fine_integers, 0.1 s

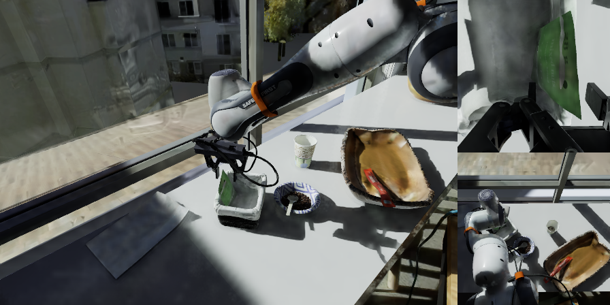R 733 38 105, 3 2 -100, 95 32 3, 56. Camera 318 566 648, 50 -66 -55, -82 -57 -5
73268,3845,10521,18268,25394,500,5645

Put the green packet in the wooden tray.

71686,2780,10735,18232,25574,-8,1503
